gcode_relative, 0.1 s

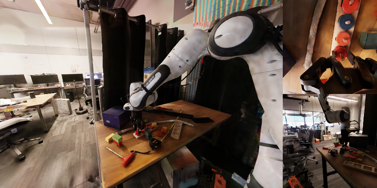R 589 94 42, 0 0 -100, -100 2 0, 36. Camera 135 471 457, 71 -66 -24, -69 -72 -3

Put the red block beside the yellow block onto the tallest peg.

G91 G1 X0.0 Y0.0 Z0.0 A0.0 B0.0 C0.0 S0.0
